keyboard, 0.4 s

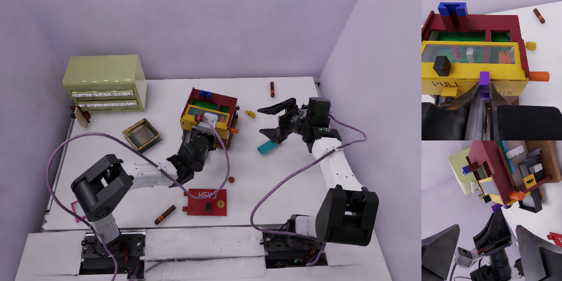R 188 735 518, -60 49 64, 20 86 -47, 75. L 7 792 520, 27 13 95, 96 0 -27, 11. Camera 958, 1 86 51, 100 -1 0

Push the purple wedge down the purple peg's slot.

L> a2 f6 x11
